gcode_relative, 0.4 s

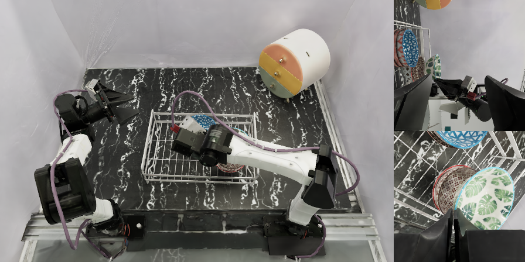R 194 -41 202, 61 -2 -79, 58 -66 47, 3. L 326 231 281, 54 -84 0, 2 1 100, 71. Camera -194 8 960, 52 2 -85, 0 -100 -2

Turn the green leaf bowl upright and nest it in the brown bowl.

T1 G91 G1 X-3.3 Y-0.6 Z-21.0 A0.0 B-0.5 C0.1 S0.0
T2 G91 G1 X-0.2 Y0.1 Z-0.7 A0.0 B0.0 C0.1 S71.3
